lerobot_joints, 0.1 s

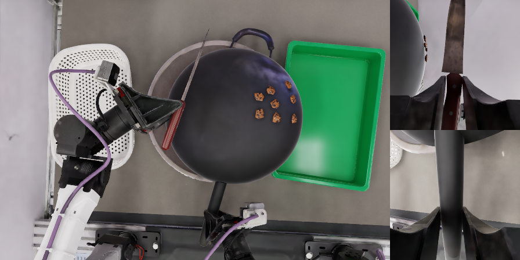R joints 86 86 47 -15 45 90, 118 44 94, 72 37 -59, -6 -81 -58, 30. L joints -6 83 55 23 49 -85, 376 114 295, 57 -82 -7, 4 -5 100, 24. Camera 301 3 857, 4 12 -99, 2 -99 -12
{"right_j1.pos": 86.4, "right_j2.pos": 86.1, "right_j3.pos": 46.6, "right_j4.pos": -15.0, "right_j5.pos": 45.4, "right_j6.pos": 89.6, "right_grip.pos": 35, "left_j1.pos": -6.4, "left_j2.pos": 83.2, "left_j3.pos": 54.8, "left_j4.pos": 23.1, "left_j5.pos": 48.5, "left_j6.pos": -85.4, "left_grip.pos": 28}

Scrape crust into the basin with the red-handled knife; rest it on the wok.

{"right_j1.pos": 86.4, "right_j2.pos": 86.1, "right_j3.pos": 46.6, "right_j4.pos": -15.0, "right_j5.pos": 45.4, "right_j6.pos": 89.6, "right_grip.pos": 0, "left_j1.pos": -17.5, "left_j2.pos": 81.7, "left_j3.pos": 71.2, "left_j4.pos": -15.2, "left_j5.pos": 21.6, "left_j6.pos": -59.5, "left_grip.pos": 0}
